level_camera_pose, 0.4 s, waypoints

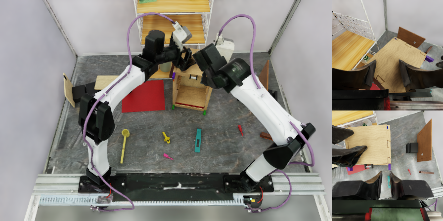R 152 652 514, 14 64 75, 97 6 -23, 23. L 82 666 645, 86 21 47, 48 3 -88, 69. Camera 955, -2 87 50, 100 3 0
R538663378514564575597506477023 L520667411586521547548503412069

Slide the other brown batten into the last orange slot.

R541663375517567572597500476023 L520670411586525545546500411070
